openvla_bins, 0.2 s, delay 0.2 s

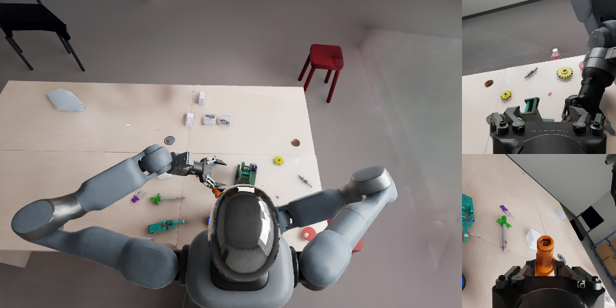R -59 166 1156, -79 -27 55, 19 -96 -21, 27. L -22 82 1053, 74 22 63, -2 95 -31, 80. Camera 1247, 1 -52 -85

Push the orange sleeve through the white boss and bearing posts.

132 125 123 148 118 109 0 128 128 128 128 128 128 199
